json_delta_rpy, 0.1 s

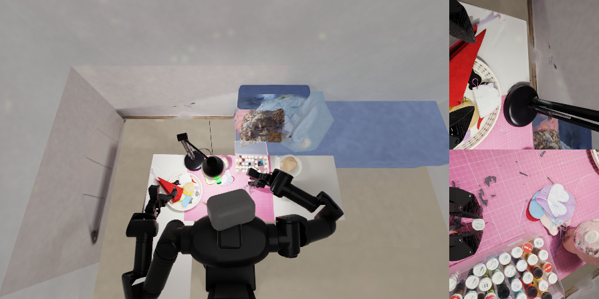R 309 -153 60, 17 37 -91, 91 -41 0, 16. L 274 370 160, 69 -10 -71, -14 -99 0, 91. Camera 80 8 1394, 32 0 -95, -2 -100 -1

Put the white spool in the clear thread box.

{"right": {"position": {"x": 0.4, "y": -0.4, "z": 2.7}, "grip": 0.00}, "left": {"grip": 0.98}}
